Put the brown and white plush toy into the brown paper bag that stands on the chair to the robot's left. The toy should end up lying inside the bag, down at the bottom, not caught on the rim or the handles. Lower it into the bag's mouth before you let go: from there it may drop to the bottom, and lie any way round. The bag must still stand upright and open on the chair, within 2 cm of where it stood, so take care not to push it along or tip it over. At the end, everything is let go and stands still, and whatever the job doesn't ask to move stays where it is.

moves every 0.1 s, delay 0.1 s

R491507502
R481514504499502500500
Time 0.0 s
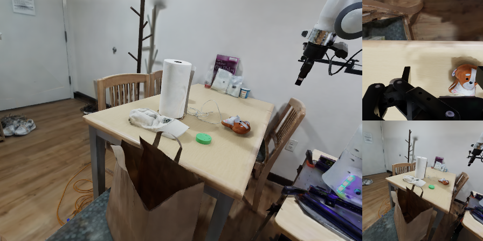C524 R639528459507596527447526419088e703454344

R470522506499503500500
R461528508499504499500
R457531508498505499500
R455532509497506499500
R455530510497507500500
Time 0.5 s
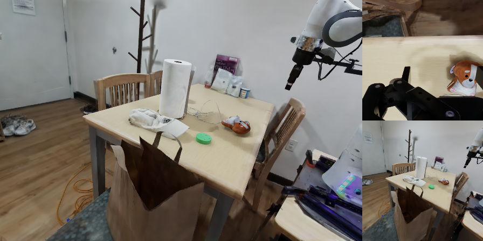C524 R629537461509596526445527421088e696447353

R454528511497508500500
R453527512497508500500
R453528512496508500500
R453529513496508500500
R453530513496508500500
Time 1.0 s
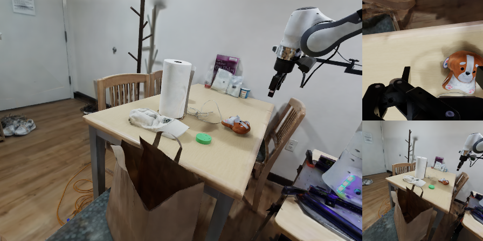C524 R616547463512596524439526425088e684440365

R453531513496508500500
R453532513497508500500
R454533512497508500500
R455534512497507500500
R457536513497507500500
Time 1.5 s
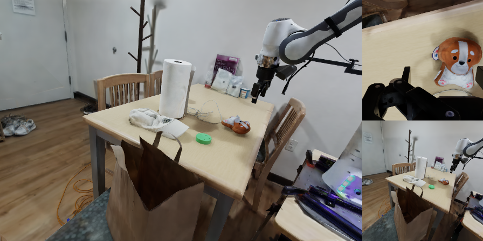C524 R603558465514597520434524429088e669437380

R460536513497506500500
R469527511498505500500
R475525511499504500500
R479522510500504500500
R482520510500503500500
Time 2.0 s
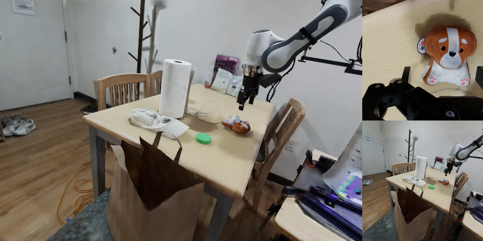C524 R593570468516598515430522432088e656439393

R484518509
R487512508
R489510508
R491509507
R492508507
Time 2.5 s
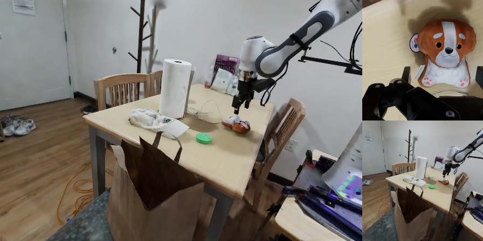C524 R590576469516598513428521433088e651441399

R493509506
R494509506
R494509507502501500500
R494507507
R495504507
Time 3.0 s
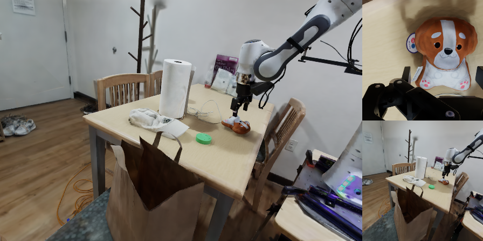C524 R589580469517598514428521434088e649442401

R495501507
R496499506
R496499506
R496499506
R496499505
